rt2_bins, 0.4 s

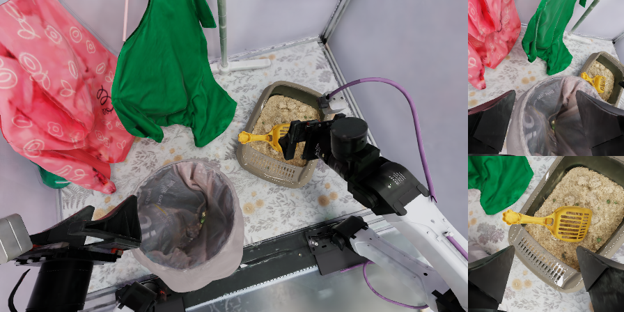R 296 -220 222, 80 12 -59, -1 -98 -21, 87. L 219 201 395, 94 -17 -29, -9 -95 29, 87. Camera 144 -1 767, 26 -7 -96, -27 -96 0

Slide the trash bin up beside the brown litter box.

0 124 147 146 121 135 154 0 131 144 130 116 127 148 0
